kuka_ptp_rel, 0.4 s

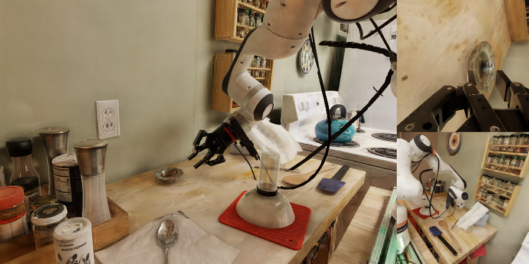R joints -117 -45 121 -128 117 103 -39, 567 214 59, 30 77 -56, 39 44 81, 32. Camera 51 752 336, 66 -71 -23, -73 -69 3

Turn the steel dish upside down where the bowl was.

PTP_REL {A1 0.00, A2 -1.71, A3 1.44, A4 -0.09, A5 4.75, A6 0.44, A7 -4.34}
GRIP(31.8)
